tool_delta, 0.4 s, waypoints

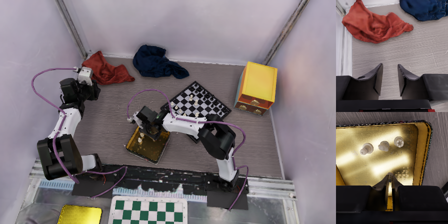R -64 958 398, -33 93 17, 46 0 89, 7. L -348 826 598, 21 41 89, 97 0 -23, 32. Camera 991, 1 87 49, 100 -1 0

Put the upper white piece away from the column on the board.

R504513429499497504493 L500500500500500500499
